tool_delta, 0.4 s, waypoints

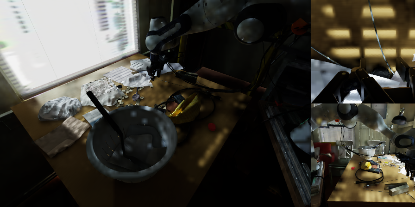R 7 519 855, -3 100 2, -65 0 -76, 51. Camera 530, 1 65 76, 100 -1 0

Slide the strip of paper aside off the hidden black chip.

R486502495502500534491
